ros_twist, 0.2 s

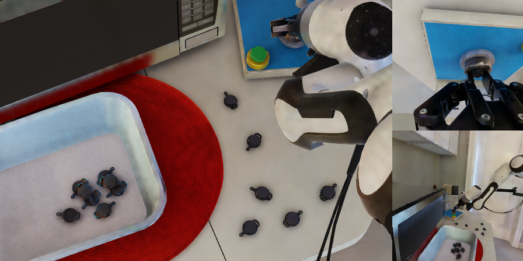R 765 -292 60, 64 -9 -77, 14 99 0, 21. Camera 162 90 954, 45 -14 -88, -31 -95 0

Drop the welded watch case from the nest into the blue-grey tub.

twist: {linear: {x: -0.046, y: 0.003, z: 0.060}, angular: {x: 0.00, y: 0.00, z: 0.00}}
gripper: {position: 0.013}
